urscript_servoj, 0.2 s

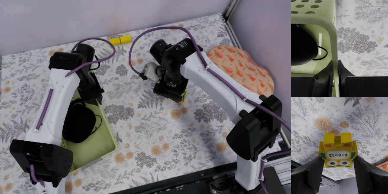R joints 21 123 110 -78 0 -33, 362 -181 116, -1 0 -100, 82 -58 -1, 52. L joints -21 142 138 -85 2 -33, 416 121 91, 2 -3 -100, 20 -98 3, 6. Camera 149 -3 772, 33 -8 -94, -24 -97 0
servoj([0.3752, 2.1419, 1.9281, -1.3677, -0.0048, -0.5776]) # right
rq_move(103) # right
servoj([-0.3683, 2.4861, 2.4132, -1.4763, 0.0263, -0.5786]) # left
rq_move(239) # left

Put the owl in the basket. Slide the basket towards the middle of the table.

servoj([0.4919, 2.0433, 1.8341, -1.3152, -0.0445, -0.2592]) # right
rq_move(222) # right
servoj([-0.4051, 2.5752, 2.5080, -1.5285, -0.0010, -0.6774]) # left
rq_move(255) # left
